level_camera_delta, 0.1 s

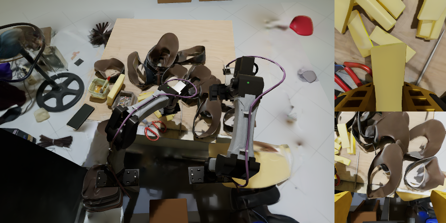R 231 666 429, -2 89 45, 100 2 2, 93. L -11 875 458, -6 98 20, 97 1 25, 24. Camera 963, -2 88 47, 100 2 0

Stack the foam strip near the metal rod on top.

R500500500500500500500 L483486514498527500495
